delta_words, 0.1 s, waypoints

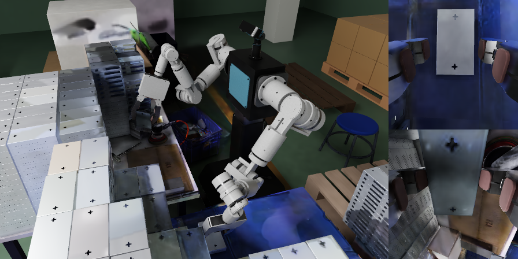R -311 949 1490, -36 92 -18, 91 39 15, 87. L 89 1155 841, -14 90 42, 97 4 24, 102. Camera 1228, 0 56 83, 100 0 0

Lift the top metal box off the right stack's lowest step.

R left 1 up 1 near 2 ccw 1 tipleft 1 close 12 L right 1 down 2 away 3 tipaway 0 close 1
